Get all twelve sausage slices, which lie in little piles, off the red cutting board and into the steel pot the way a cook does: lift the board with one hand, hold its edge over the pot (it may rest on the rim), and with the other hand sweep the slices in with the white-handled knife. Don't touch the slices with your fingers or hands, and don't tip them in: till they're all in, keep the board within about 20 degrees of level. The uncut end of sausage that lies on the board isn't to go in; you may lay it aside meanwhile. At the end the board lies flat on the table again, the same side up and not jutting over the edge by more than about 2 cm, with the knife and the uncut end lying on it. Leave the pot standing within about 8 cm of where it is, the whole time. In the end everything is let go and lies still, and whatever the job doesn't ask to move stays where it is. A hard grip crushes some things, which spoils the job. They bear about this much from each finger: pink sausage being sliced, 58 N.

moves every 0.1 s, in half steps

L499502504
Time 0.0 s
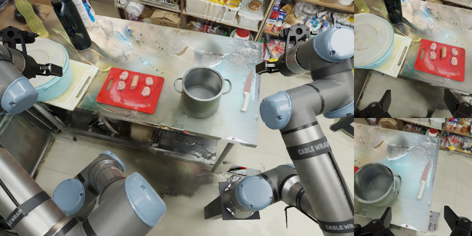C562 R585651378500588548600500502087 L391652375500588548600499503087

L497508520496502499500
L494520542492504494500
L493536572486506491500
L495556606480508491500
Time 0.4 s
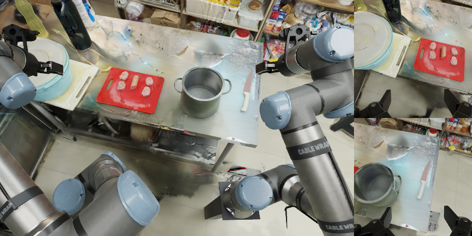C562 R585651378500588548600500502087 L390654379502589545600497501087

L505580639475510491500
L520610668469512491500
L546642694465514493500
L544620656472510494500
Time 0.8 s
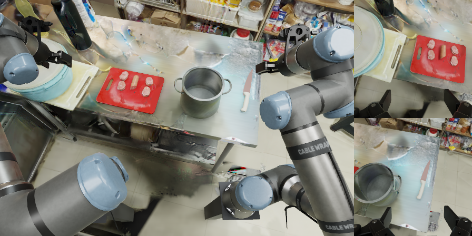C562 R585651378500588548600500502087 L391666397507594534600493497087

L570646664470512498500
L597674669470512501500
L584644633476510501500
L612674642473512504500
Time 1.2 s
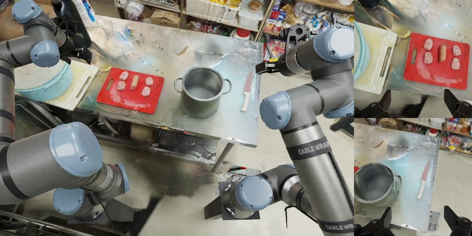C562 R585651378500588548600500502087 L400684416509597522599492494087

L639700641472512508500
L617664610479510507500
L641690605476512510500
L656704593477512511500
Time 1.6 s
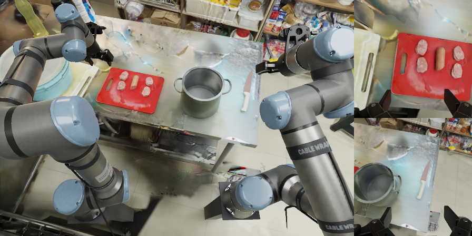C562 R585651378500588548600500502087 L415706430507599512599494490087

L627664569482510510500
L637672559483510511500
L633666546486510511500
L624656535487508510500
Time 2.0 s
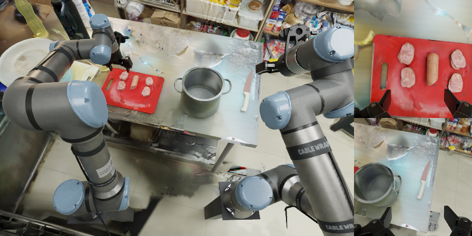C562 R585651378500588548600500502087 L431727438503600504599497486087

L602628526490508510500
L571588515493504507500
L542552509496504504500
L523528506
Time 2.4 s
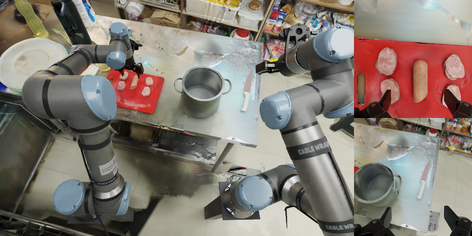C562 R585651378500588548600500502087 L441739440500600500599500483087

L511512503
L506506503
hold
hold
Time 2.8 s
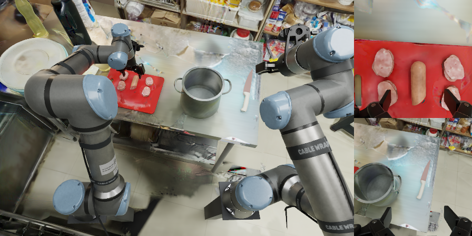C562 R585651378500588548600500502087 L442740441500600500599500483087

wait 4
L500504500500498500491
L500508500500498500491
L501518501500498500469
L504528501500498500469
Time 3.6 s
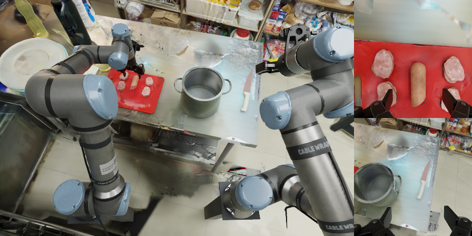C562 R585651378500588548600500502087 L442741441500600500599500483080

L504536499500498500467
L504542499500498500471
L503544497500498500480
L503544497500500500494
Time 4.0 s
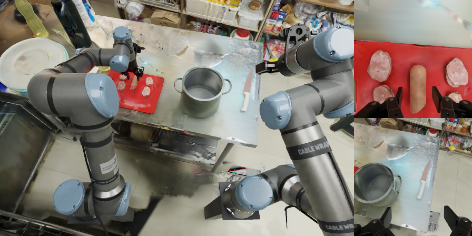C562 R585651378500588548600500502087 L443745441500600500599500484051

L501542499
L500542497
L500534497500500500488
L500526497500500500488
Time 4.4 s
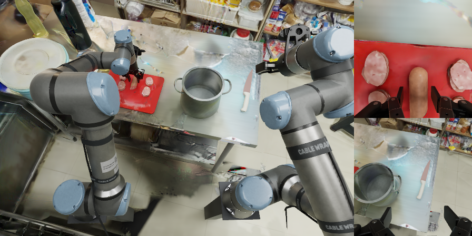C562 R585651378500588548600500502087 L443750441500600501599500484050

L500518497500500500476
L500512497499500499476
L500508497497500500476
L500506497497500500482
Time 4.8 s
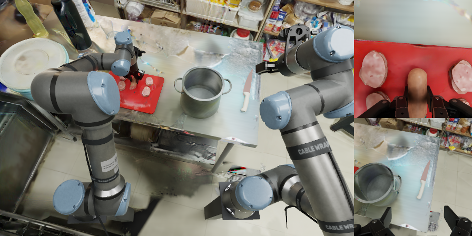C562 R585651378500588548600500502087 L443751441500600501599500484030

L500502497499500501488
L500498497500500500491
L500484497500500500491
L500472497500500500492
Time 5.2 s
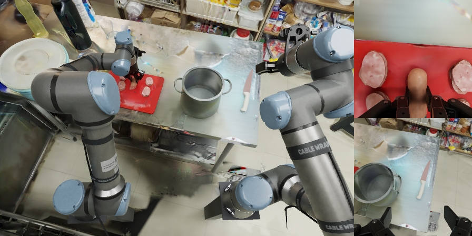C562 R585651378500588548600500502087 L443751441500600500599500484028

L496462513
L491454528
L488462540500502500490
L484474547
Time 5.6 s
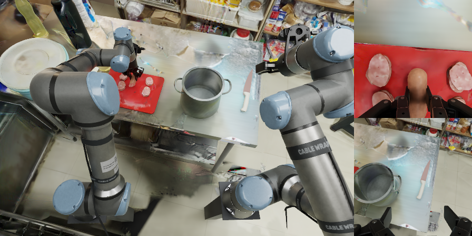C562 R585651378500588548600500502087 L442747444500600500599500484028

L484486547
L484494547500504500490
L483498548
L487500538
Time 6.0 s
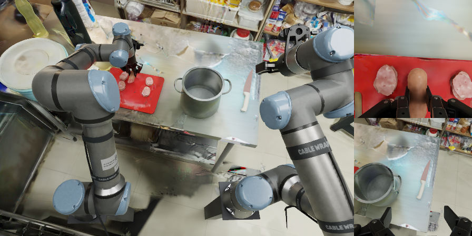C562 R585651378500588548600500502087 L441746449500600500599500483028

L487500538
L487502538
L487502541500502500490
L486502545
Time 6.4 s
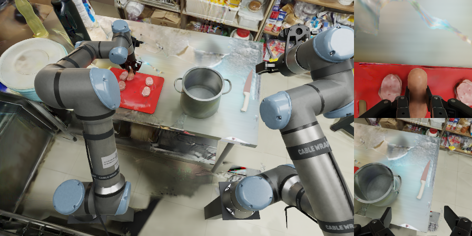C562 R585651378500588548600500502087 L439746454500600500598500482028

L484502547
L486502540500504500490
L486502540
L487502541
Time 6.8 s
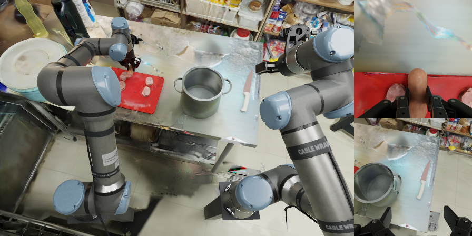C562 R585651378500588548600500502087 L438746459500600500598500481028

L486502542
L486502545
L484502547500504500490
L487502541
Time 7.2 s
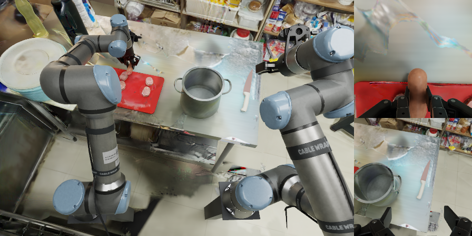C562 R585651378500588548600500502087 L436746464500600500598500480028

L487502541
L487502541
L484502544
L484502547500502500490
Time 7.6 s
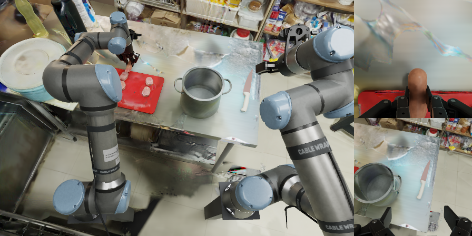C562 R585651378500588548600500502087 L435747469500600500598500479028

L484502547
L486502540
L486502540500504500490
L486504540
